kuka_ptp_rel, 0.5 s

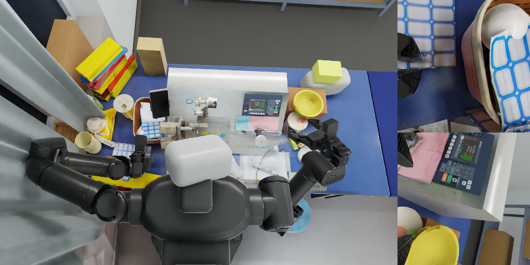R joints 3 -7 -47 -130 32 48 93, 374 -445 213, 75 31 -58, 37 -93 -1, 92. L joints 86 112 26 -135 103 -10 52, 260 243 13, 37 -4 -93, -10 -99 0, 9. Camera -33 -6 1297, 32 0 -95, 0 -100 0

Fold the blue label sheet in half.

L: PTP_REL {A1 -13.74, A2 -11.89, A3 -3.68, A4 -7.81, A5 -0.41, A6 15.30, A7 1.55}
L: GRIP(0.0)
